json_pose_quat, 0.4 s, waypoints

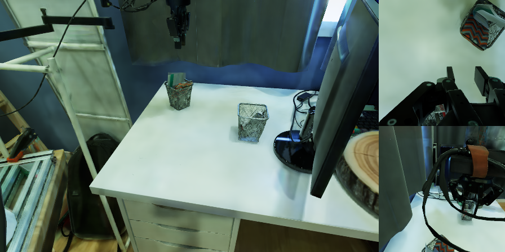R 508 423 294, 1 1 -100, 59 81 2, 33. Camera 334 -312 485, 22 79 -57, 96 -27 -2
{"arm": {"position": [0.508, 0.423, 0.294], "rotation": [0.005, 0.308, 0.952, 0.007], "gripper": 0.033}}

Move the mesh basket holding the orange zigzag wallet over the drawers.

{"arm": {"position": [0.565, 0.539, 0.197], "rotation": [-0.038, 0.529, 0.848, -0.006], "gripper": 0.028}}
